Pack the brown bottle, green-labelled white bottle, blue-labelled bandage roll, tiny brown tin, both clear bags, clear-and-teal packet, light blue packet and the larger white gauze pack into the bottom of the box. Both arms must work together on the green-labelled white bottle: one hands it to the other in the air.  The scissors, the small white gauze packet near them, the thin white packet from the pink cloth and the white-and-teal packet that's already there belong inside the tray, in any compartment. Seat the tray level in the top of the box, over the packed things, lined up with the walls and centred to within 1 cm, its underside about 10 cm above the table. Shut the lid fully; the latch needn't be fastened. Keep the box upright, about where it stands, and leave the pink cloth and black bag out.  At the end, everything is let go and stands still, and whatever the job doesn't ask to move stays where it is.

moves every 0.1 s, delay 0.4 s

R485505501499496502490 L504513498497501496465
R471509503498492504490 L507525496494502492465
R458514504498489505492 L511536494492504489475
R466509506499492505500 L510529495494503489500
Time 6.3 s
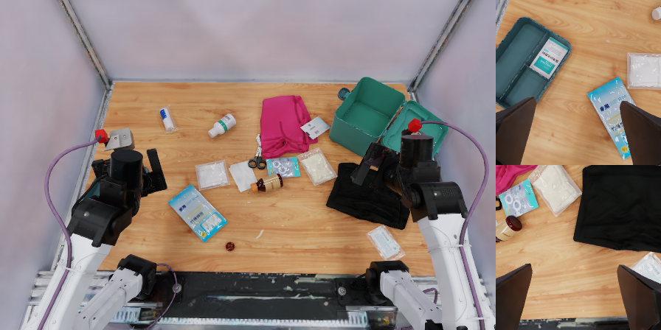C560 R571695347494573568592530475087 L426689350481554582597498523087

R467508510501493506489 L513527496495504488465
R466506512502494507489 L515526498496504486465
R457508512502491508492 L516532498495504485475
R463504510502492507500 L514524500497503487500
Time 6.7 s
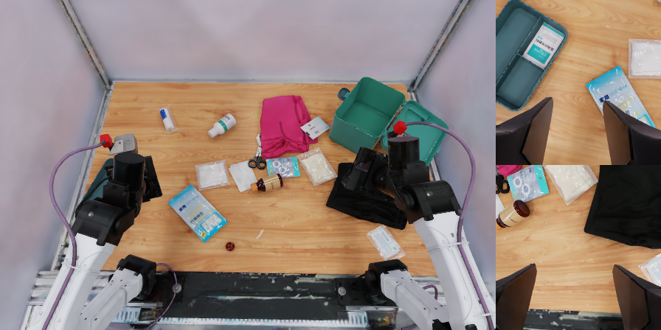C560 R563698346485575564593532484078 L427697348485561578598496522052

R462503512502493508489 L516523501497504486483
R460504512502492508489 L517522502498504486483
R452507511501489509492 L517529501496504484490
R459505509501491509500 L515522502498503487500
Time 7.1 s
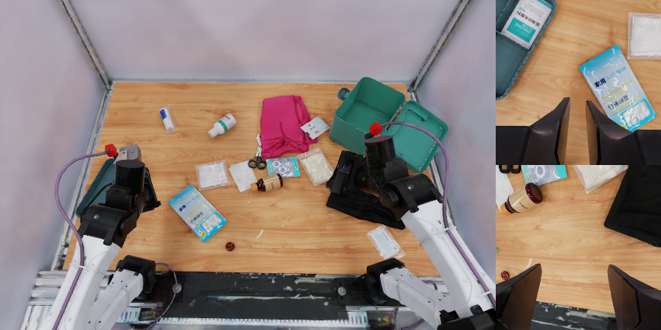C560 R553704347476577559593535492067 L429708345493570571597489520017

R459504510501491509489 L516521502498504486500
R457503510502491510489 L517522503498504486500
R450504509502488511492 L518530502496504485500
R458503508501490510500 L515524502497504487500
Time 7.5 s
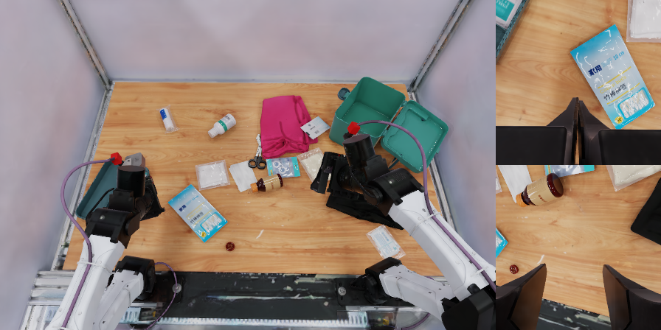C560 R542707348468578554592538500057 L432719343502576565596480519000

R457502508501490510492 L516524503497504487500
R455502508501490510492 L516523504498504486500
R448503508501488511494 L517529503496504485500
R456499508502490510500 L515523503497504487500
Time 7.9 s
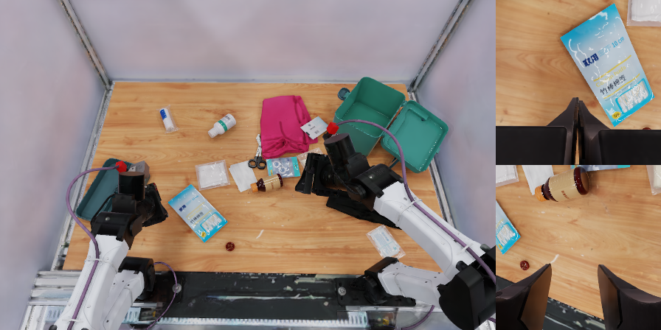C560 R531711350459577549590543508047 L435728341512580559594471519000

R455495510502490512500 L512509506501503490500
R451492511503489513500 L509496510505503493500
R444493512503487514500 L506492511506502495500
R451489511503489513500 L504493508505501497500
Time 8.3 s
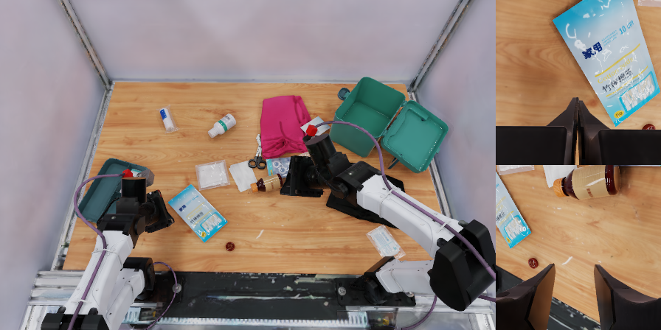C560 R520717350451577541587547515040 L438739339522583551591463520000

R450486512504489513500 L503495507504501498500
R448484513504488514500 L503495506504501498500
R440486513504486515500 L503495506504501498500
R450488510503488513500 L503496505503501498500
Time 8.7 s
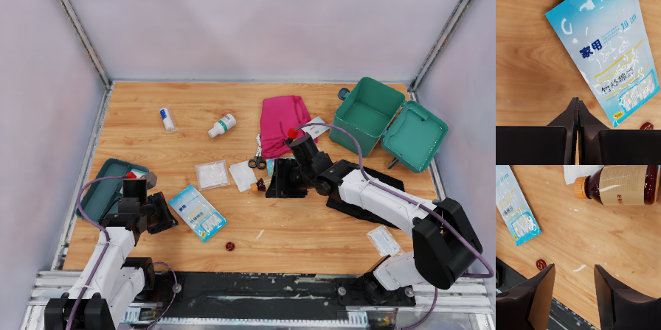C560 R510723351444576532583552522040 L440741339527583549589459519000

R451489508503488513500 L503496505503501498500
R450487508503487513500 L503496505503501498500
R442487511503485514500 L503496505503501498500
R451488508503487513500 L503496505503501498500
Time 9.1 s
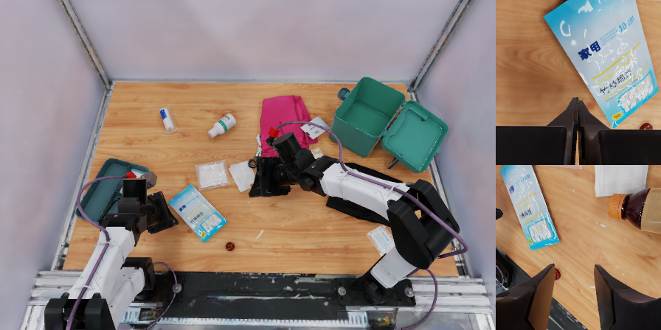C560 R497726353435572524576558529040 L440741340527582550589459519000

R452490506503486512500 L503496505503501498500
R452490505503486512500 L502496504503501498500
R447488507503485513500 L502497503
R452490505503486513500 L501498501
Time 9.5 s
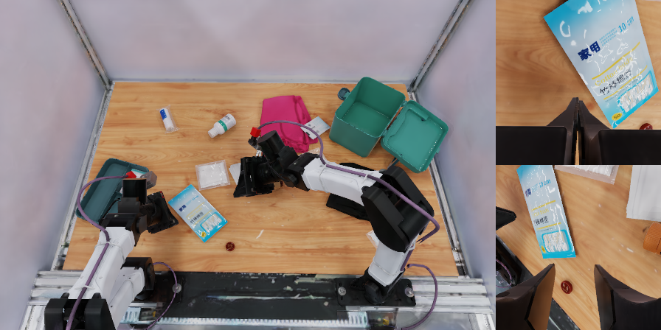C560 R486729354430569517570563533040 L440741340527582550589459519000

R463494502503488511500
R471495502504490510500
R475494504505491509500
R476493504505492509500
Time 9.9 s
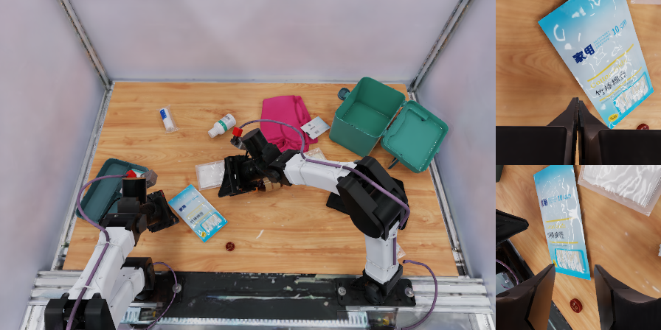C560 R475732356425565508563568538040 L441740341529581552589457517000

R478491504505493508500
R479490503505493508500
R480490503505494508500
R480490503505494508500
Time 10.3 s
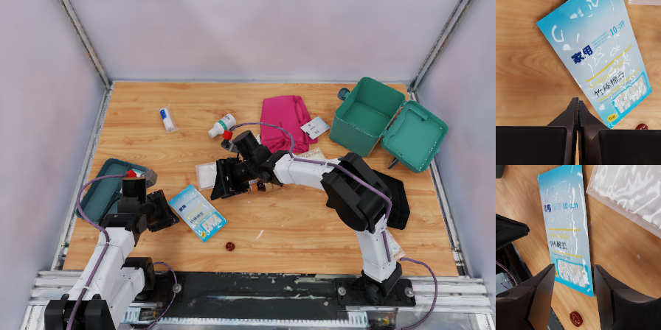C560 R470736356422563503559570540040 L441740341529580552588457517000

R481491503505494508500
R482489503505494508500
R484487503505494508500
R485484503505495507500
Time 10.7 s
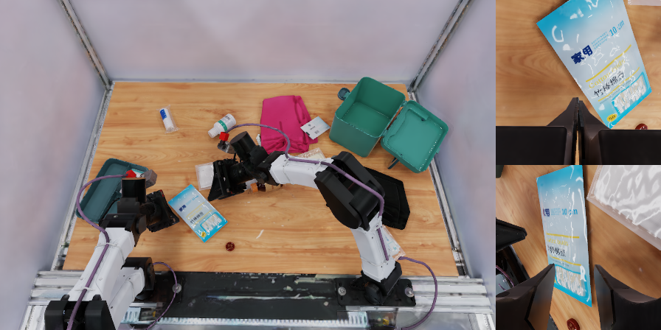C560 R468739356421562501557571542040 L441740341529580552588456517000

R485483503505495507500
R486483503505496507500
R486484503505496506500
R487485502504496506500
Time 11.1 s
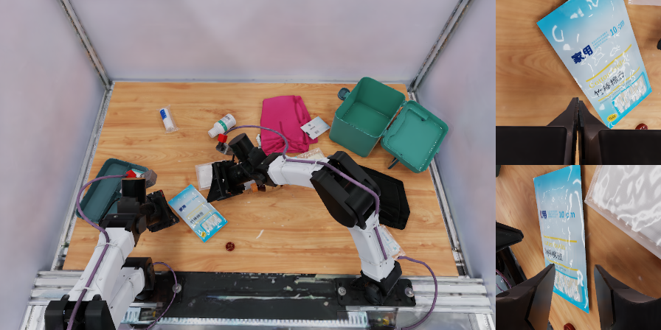C560 R467740356421561500555572542040 L441740341529580552588456517000

R487485502504496506500
R487485502504496506500
R487485502504496506500
R487486502504496506500
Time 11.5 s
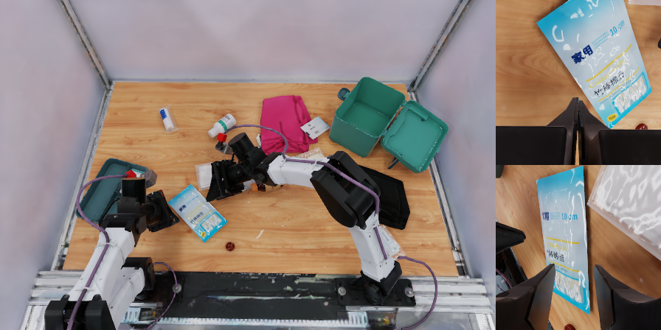C560 R466740356421561500555572543040 L441740341529580552588456517000

R487485502504496506500
R489487502504496506500
R491490501503497505500
R492491501503497504500
R493491502503497504500
R493492501503497503500
R493492501503497503500
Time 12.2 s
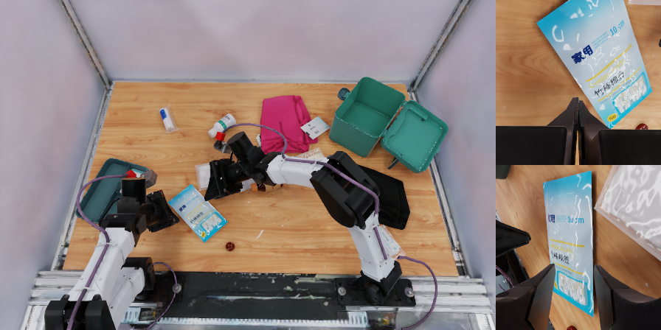C560 R465738356419559500553573544040 L441740341529580552588456517000

R493492501503497503500
R493492501503497503500
R493492501502497503500
R493492501502498503500
R493492501502498503500
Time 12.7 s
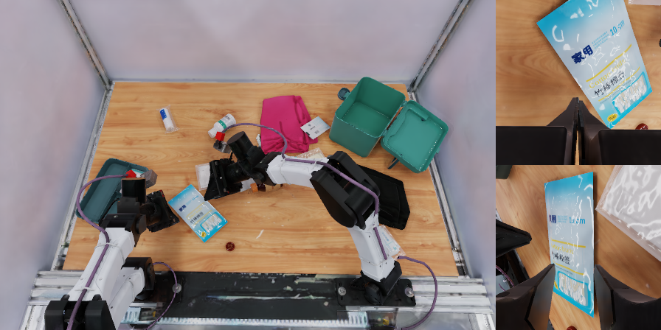C560 R465738356419559500552572545040 L441740341529580552588456517000

R494493501502498503500
R494493501502498503500
R494493500502498503500
R494493501502498503500
R494493501502498503500
R494493501502498503500
R494493500502498503500
R494493500502498503500
R494493501502498503500
R494493501502498503500
R494493501502498503500
R494493501502498503500
R494493501502498503500
R495494501502498503500
R497496500
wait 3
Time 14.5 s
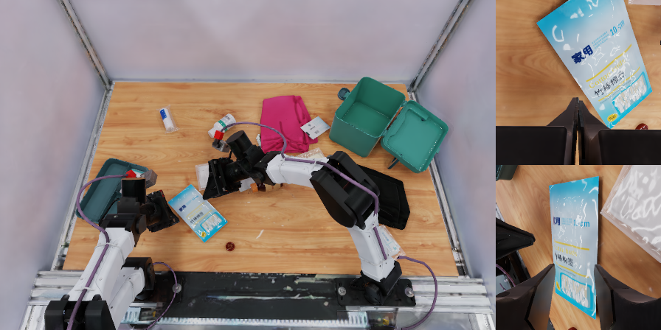C560 R464737357418557499551573546040 L441740341529580552588456517000

hold
R498511501 L498510501
R497520501501500501500 L497517502
R497520501 L498517503
R498521500 L499513505
R500519499 L501507508503501500500
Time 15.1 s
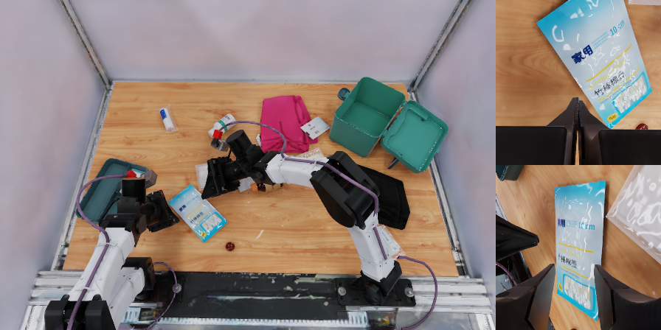C560 R463736357417556499549573547040 L441740341529580552588456517000

R502514498 L501503509504501500500
R503517497 L501503508503500500500
R505518496 L501504506503500500500
R505519495 L501504505
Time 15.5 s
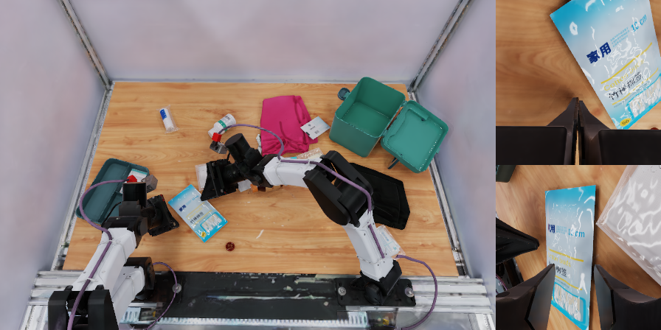C560 R461741358416555499548573548040 L440746339529582550588457519000

R506518494498500497500 L501503504
R507516494498500497500 L501503502
R508516493497501496500 L500503500
R508515493497501496500 L500502499
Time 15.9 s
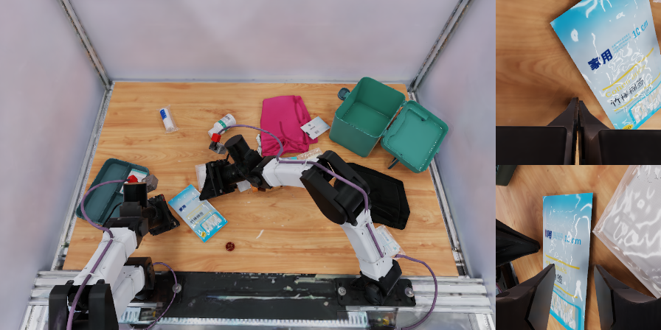C560 R460742359415553500546573550040 L440747341529580552588457518000

R509513493497501496500 L500502499
R509510493497501496500 L500502499
R509508493497501496500 L500502499
R509505493497501496500 L500502499
